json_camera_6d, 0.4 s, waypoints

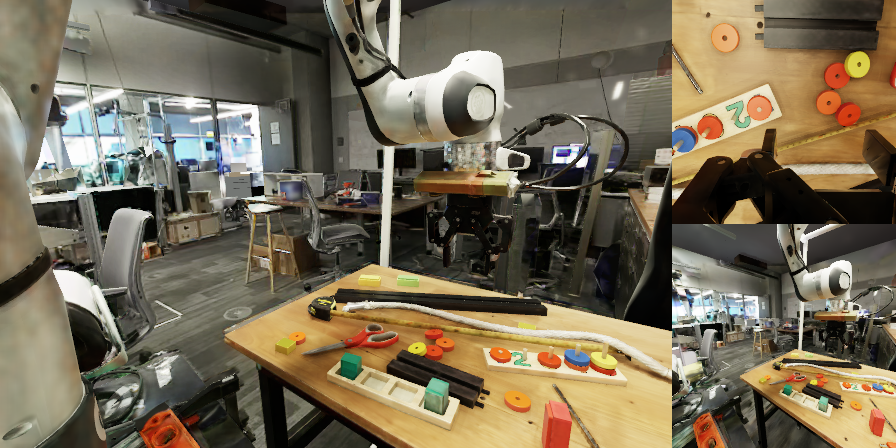R 233 77 592, 4 98 21, -79 -10 60, 62. Camera 395, -3 -98 -21
{"arm": {"position": [0.233, 0.077, 0.592], "rotation": [-0.606, 0.193, -0.772, -0.794, -0.096, 0.600], "gripper": 0.062}}

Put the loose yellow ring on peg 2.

{"arm": {"position": [0.153, 0.190, 0.661], "rotation": [-0.661, 0.366, -0.655, -0.648, 0.161, 0.744], "gripper": 0.047}}
